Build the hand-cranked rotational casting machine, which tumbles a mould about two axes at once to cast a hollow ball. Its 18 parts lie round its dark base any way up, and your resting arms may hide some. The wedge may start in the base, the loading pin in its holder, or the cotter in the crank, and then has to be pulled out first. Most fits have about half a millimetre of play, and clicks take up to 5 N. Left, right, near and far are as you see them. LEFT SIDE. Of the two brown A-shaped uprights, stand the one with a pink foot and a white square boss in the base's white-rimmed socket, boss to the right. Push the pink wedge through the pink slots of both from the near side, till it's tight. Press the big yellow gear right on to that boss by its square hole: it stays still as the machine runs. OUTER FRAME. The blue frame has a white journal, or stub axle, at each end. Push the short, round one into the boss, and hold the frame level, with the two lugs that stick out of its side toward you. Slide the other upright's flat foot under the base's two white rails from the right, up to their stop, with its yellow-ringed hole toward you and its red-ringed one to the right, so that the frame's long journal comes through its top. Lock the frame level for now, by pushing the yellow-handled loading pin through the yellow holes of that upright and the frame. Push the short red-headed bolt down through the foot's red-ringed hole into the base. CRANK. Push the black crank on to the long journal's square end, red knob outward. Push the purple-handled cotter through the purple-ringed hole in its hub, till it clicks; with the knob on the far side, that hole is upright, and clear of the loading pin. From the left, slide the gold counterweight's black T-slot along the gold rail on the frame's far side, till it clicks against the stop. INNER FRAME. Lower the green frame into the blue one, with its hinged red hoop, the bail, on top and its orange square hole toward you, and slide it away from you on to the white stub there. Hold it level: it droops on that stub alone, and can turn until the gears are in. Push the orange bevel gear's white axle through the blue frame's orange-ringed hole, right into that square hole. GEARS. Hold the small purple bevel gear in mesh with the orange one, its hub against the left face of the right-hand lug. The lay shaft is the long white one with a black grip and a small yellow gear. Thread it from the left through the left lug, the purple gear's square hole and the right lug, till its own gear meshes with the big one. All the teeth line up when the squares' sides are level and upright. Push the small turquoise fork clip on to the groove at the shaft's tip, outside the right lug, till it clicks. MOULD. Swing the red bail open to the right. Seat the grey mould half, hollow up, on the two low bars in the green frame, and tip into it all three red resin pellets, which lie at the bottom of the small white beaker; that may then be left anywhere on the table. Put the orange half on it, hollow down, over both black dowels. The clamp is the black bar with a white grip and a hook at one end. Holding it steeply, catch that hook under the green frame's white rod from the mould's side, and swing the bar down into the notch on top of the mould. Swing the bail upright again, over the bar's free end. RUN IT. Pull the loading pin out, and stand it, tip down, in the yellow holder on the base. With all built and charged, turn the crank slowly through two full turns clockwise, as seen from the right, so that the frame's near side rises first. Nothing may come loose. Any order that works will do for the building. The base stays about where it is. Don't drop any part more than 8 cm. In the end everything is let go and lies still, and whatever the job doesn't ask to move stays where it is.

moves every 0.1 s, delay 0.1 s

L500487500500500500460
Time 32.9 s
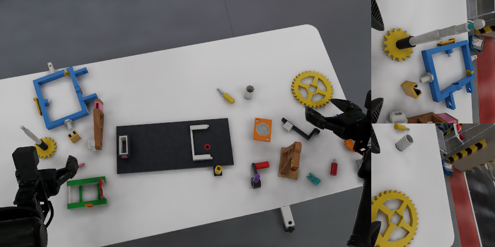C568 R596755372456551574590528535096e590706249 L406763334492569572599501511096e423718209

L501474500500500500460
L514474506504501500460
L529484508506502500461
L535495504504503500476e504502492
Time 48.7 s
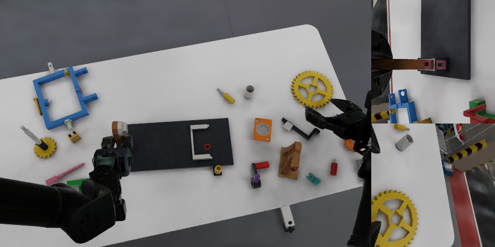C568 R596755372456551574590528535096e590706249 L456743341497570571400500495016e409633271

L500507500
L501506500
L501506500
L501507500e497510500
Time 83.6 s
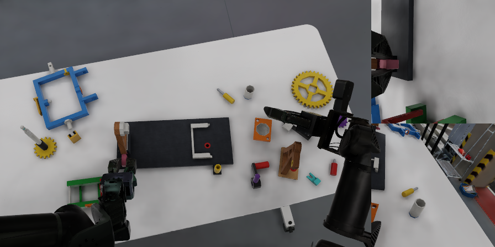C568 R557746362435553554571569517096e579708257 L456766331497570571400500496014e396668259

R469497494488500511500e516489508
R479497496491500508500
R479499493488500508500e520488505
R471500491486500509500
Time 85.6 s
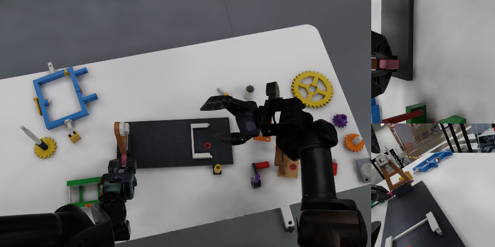C568 R507743348412546509536578450096e571699273 L456766331497570571400500496014e396668259

R474499493489498503500e496500501
R472503489486497501500
R471500491488498502500
R470498492489498503500
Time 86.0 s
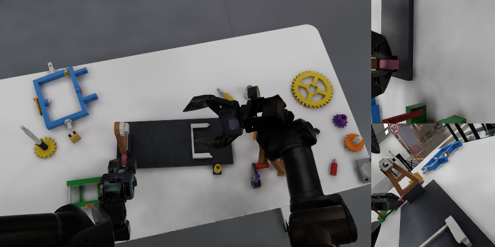C568 R495742345410543500534570437096e566700273 L456766331497570571400500496014e396668259

R467500492487498502500e489499503
R465498492488498502500e490499503
R469499491490498501500
R471499492492498501500
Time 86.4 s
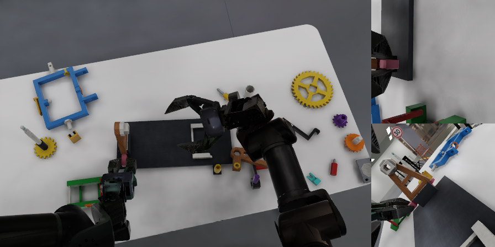C568 R483742342409540491533559426096e561700274 L456766331497570571400500496014e396668259

R474498493493498501500
R479498495494499501500
R483498496495499501500
R488499497497499500500
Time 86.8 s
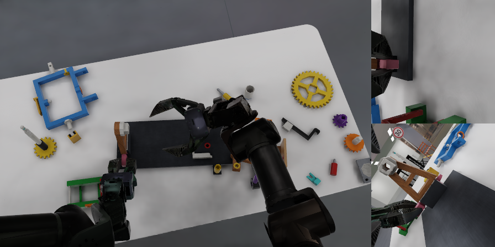C568 R474741339409538485534552421096e556700274 L456766331497570571400500496014e396668259

R491499498498500500500e500498502
R492499498498500500500e501499501
R493501497
R493500498498499500500
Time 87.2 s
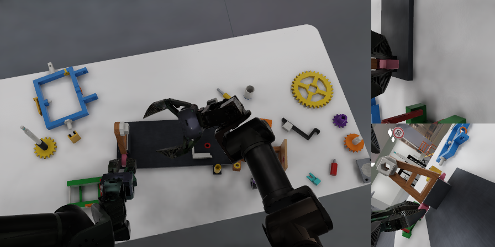C568 R470741338409537484534549420096e555700275 L456766331497570571400500496014e396668259

R492499498
R492499498498499500500
R494499499
R497499500
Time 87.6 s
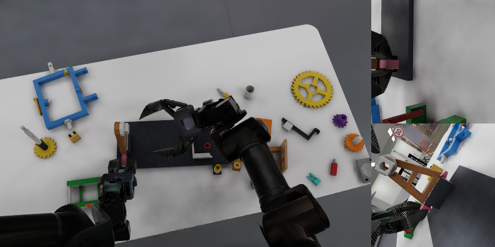C568 R467741337409537482535547419096e553699275 L456766331497570571400500496014e396668259

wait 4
L500501500
hold
L500501503
L500501505
L500501504
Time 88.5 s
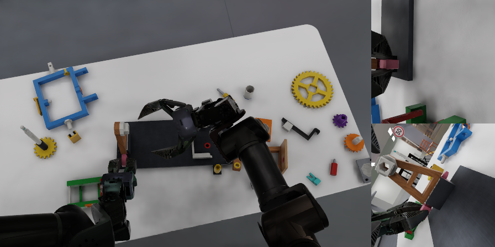C568 R467741337409537482535547419096e553699276 L456766332497570571400500496014e396668259

L500500500
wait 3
L500500500500500500514
L500500500500500500514
L500498498500500500512
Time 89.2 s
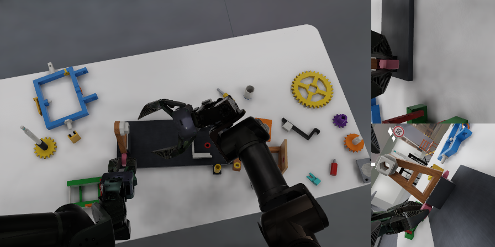C568 R467741337409537482535547419096e553699276 L456766332497570571400500496018e396668259

L500497496500500500506
L500496495
L500496494
L500493491
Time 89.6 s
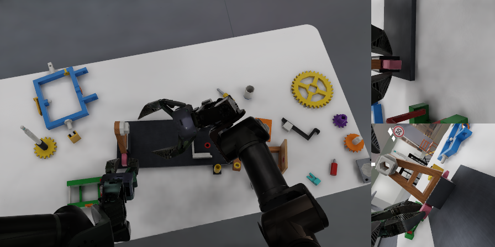C568 R467741337409537482535547419096e553699276 L457764331497570572400500496027e395667258

L500491489
L500487485
L500484482
L501487485
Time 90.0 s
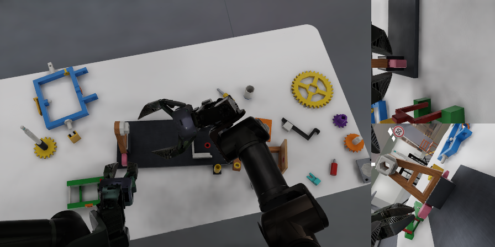C568 R467741337409537482535547419096e553699276 L456759326497570572400500495027e392665257

L501492490
L500497495
L500500498
hold
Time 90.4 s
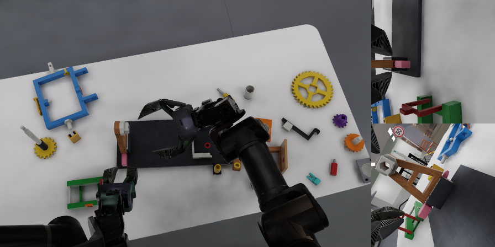C568 R467741337409537482535547419096e553699276 L457756322497570572400501496027e390664255

hold
R514501504503501499460
R528503508506502497460
R537506511508503495460
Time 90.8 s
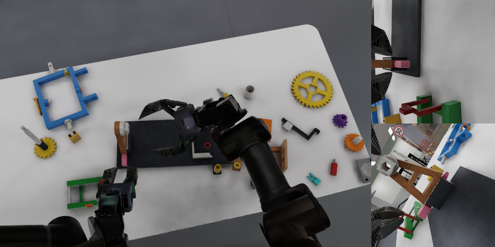C568 R470741338409538483535549420086e555699275 L457756322497570572400500496027e390664255

R537506511509503495460
R536506511510503495464
R525505507506502496474
R525504506507502496485
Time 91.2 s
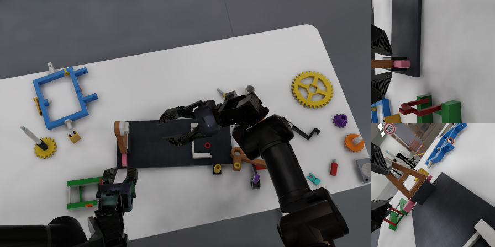C568 R483743343411545492535556425036e564700273 L457756322497570571400500496027e390664255

R531504508510502494494
R537506510511502493500
R535505510511502492500
R536505511512502491500
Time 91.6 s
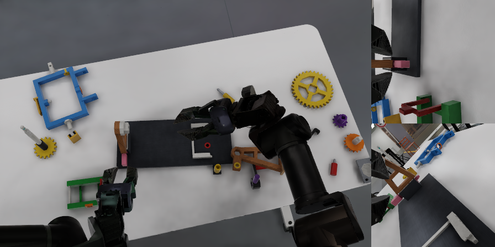C568 R495745347415553501539563432026e571700271 L457756322497570571400500496027e390664255

R530504509510502493500
R531504508510502492500
R533505508512501491500
R528503507510501493500
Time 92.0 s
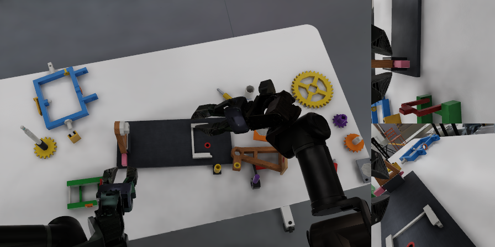C568 R508747351422561512545568442026e579700268 L457756322497570572400500496027e390664255

R528504507509501492500
R532505509512501489500
R526502507509501492500
R526502506508500492500
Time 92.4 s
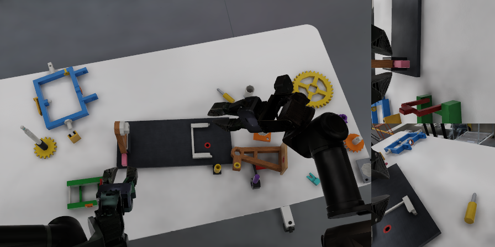C568 R519748355430568523553570452026e586699265 L457756322497570572400500496027e390664255

R532505508511500488500
R526502507508501491500
R524502506508501491500
R531504509511500488500
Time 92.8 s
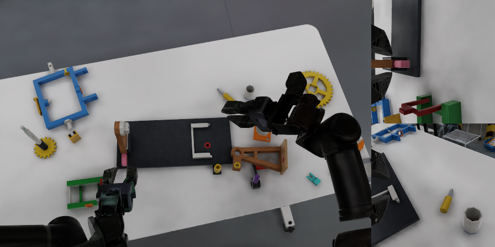C568 R530749358440573532562568461026e591698262 L457756322497570572400500496027e390664255

R525502506507500491500
R524502506507500491500
R531504508509500487500
R526503506507500491500
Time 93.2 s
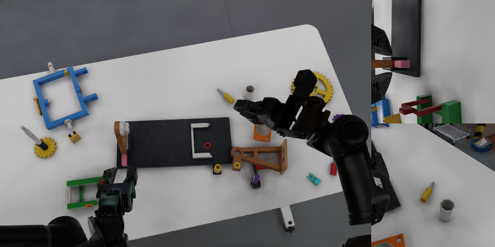C568 R540751362451577542572562469026e595697260 L457756322497570572400500496027e390664255

R524502506507500491500
R531505508508500487500
R524502506506500490500
R525502506505499490500
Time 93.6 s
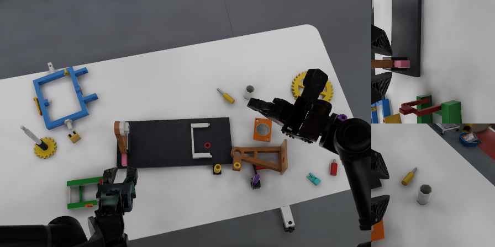C568 R552752366463578550581554476026e599695257 L457756322497570572400500496027e390664255

R531504508507499487500
R526503507506500489500
R524504505505500489500
R531504508506499487500
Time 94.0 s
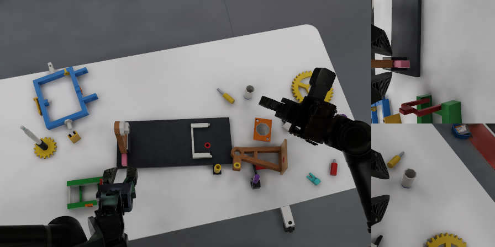C568 R562753369475578557588542480026e602693255 L457756322497570572400500496027e390664255

R528503507505499489500
R528504506504500489500
R531505508504500488500
R531504508504500488500
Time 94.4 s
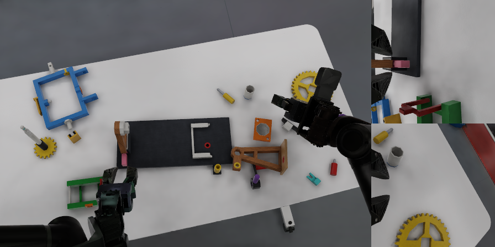C568 R574755373488577563594528483026e605691255 L457756322497570572400500496027e390664255

R532504509503500489500
R533504510503499489500
R536504511503500488500
R523502506502500492500e499501501
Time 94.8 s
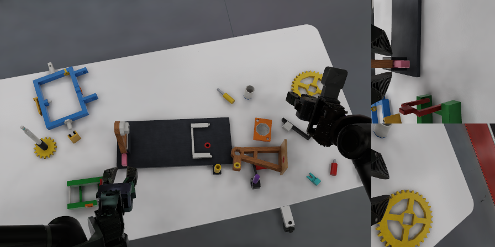C568 R588757377501574567598513485026e606689255 L457756322497570572400500496027e390664255

R520503507502500494500e497502502
R521505509502500495500
R522506508501500495500
R518503507501500495500
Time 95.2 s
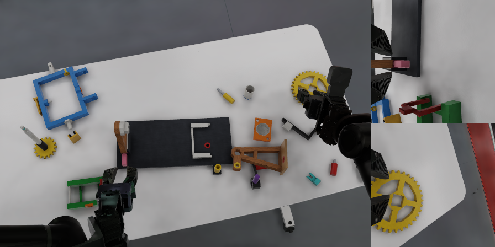C568 R597758381507572569599504485026e605689257 L457756322497570572400500496027e390664255

R515502506501501496500
R510501505
R505503505
R502505506
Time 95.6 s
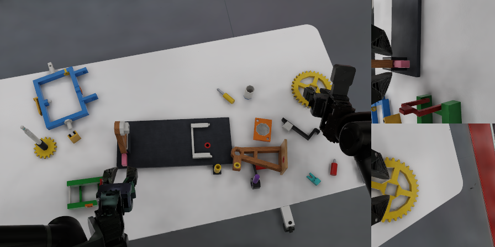C568 R602759383511571570599500484026e605689258 L457756322497570572400500496027e390664255

R500506506
R500505506
R501504506
R501504506
